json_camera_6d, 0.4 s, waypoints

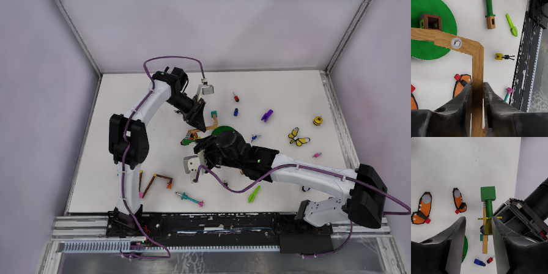R -26 33 828, -81 -8 58, -16 -92 -35, 34. L -7 -37 944, 80 49 35, 18 36 -91, 13. Camera 968, -3 -48 -88
{"right": {"position": [-0.026, 0.033, 0.828], "rotation": [-0.566, 0.375, -0.734, -0.158, -0.923, -0.350], "gripper": 0.034}, "left": {"position": [-0.007, -0.037, 0.944], "rotation": [0.574, -0.793, -0.202, 0.182, 0.364, -0.913], "gripper": 0.013}}

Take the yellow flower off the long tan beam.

{"right": {"position": [-0.024, 0.031, 0.823], "rotation": [-0.559, 0.380, -0.737, -0.150, -0.920, -0.361], "gripper": 0.034}, "left": {"position": [-0.007, -0.037, 0.943], "rotation": [0.573, -0.796, -0.198, 0.183, 0.359, -0.915], "gripper": 0.000}}
